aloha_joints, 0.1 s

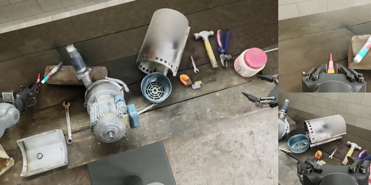R joints 55 -41 -65 96 37 -26 -79, 304 -564 262, 71 40 -59, 51 -86 4, 89. L joints 132 53 -48 -85 -123 -8 -3, 643 287 27, 67 -21 -71, -31 -95 -1, 27. Camera 186 -95 1073, 25 -7 -97, -29 -96 0
[2.307, 0.928, -0.837, -1.476, -2.149, -0.148, -0.058, 0.30, 0.962, -0.716, -1.137, 1.672, 0.639, -0.447, -1.379, 1.00]

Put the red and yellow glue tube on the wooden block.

[2.330, 0.936, -0.843, -1.448, -2.148, -0.150, -0.042, 0.30, 0.962, -0.716, -1.137, 1.672, 0.639, -0.447, -1.379, 1.00]
